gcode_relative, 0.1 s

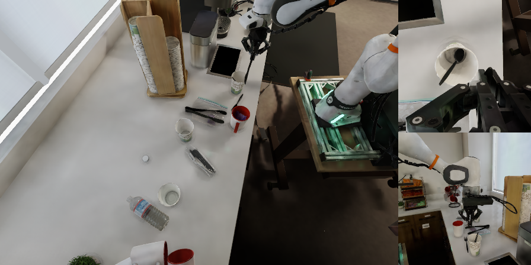R 430 -186 230, -5 4 -100, -91 41 7, 9. Camera 695 539 857, 0 -45 -89, -100 1 0

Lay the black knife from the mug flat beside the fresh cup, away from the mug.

G91 G1 X-2.9 Y-13.4 Z-1.9 A2.3 B-0.8 C0.6 S0.4
